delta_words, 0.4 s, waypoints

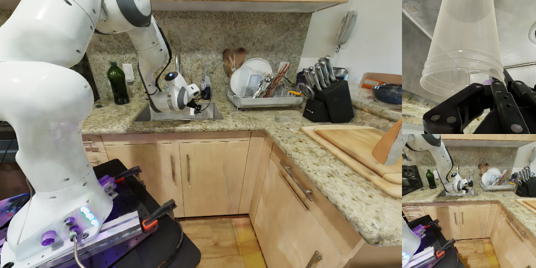R -37 358 984, 29 75 60, -92 5 39, 8. Camera 346, 0 46 89, 100 0 0

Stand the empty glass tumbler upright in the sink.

R right 3 down 4 away 5 tipaway 0 close 8
